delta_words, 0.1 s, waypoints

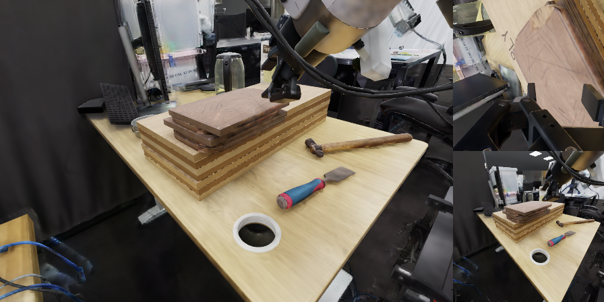R 77 100 440, -24 58 78, -4 79 -61, 55. Camera 357, -2 50 86, 100 4 0

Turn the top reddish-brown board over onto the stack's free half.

R right 3 down 7 near 17 tipaway 10 ccw 10 tipleft 2 close 1
